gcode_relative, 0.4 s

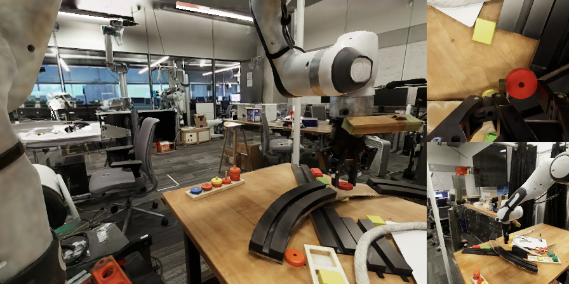R 637 -121 85, 3 -1 -100, -78 63 -3, 36. Camera 61 -295 305, 63 75 -21, 76 -65 -3

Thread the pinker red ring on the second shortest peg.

G91 G1 X-22.6 Y44.2 Z0.9 A-0.1 B0.1 C-5.0 S0.0
